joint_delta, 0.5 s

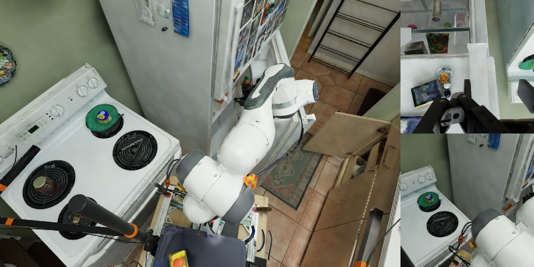R joints -14 -27 -14 -134 46 101 -103, 438 -28 365, 33 70 -64, -90 43 1, 62. Camera -249 -5 1138, 50 12 -86, 24 -97 0

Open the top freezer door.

R511511495513517502497500
